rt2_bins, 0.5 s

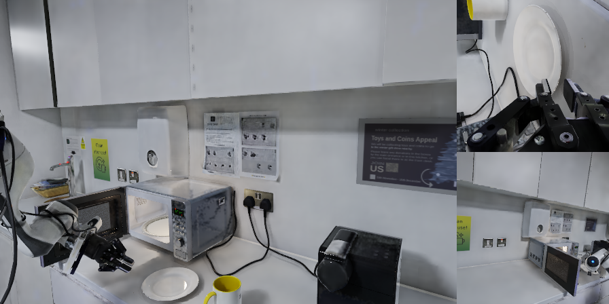R 425 15 72, 46 -75 -48, -26 41 -88, 22. Camera -91 -802 579, 80 59 -13, 60 -80 -2

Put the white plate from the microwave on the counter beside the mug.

0 128 128 128 128 128 128 190
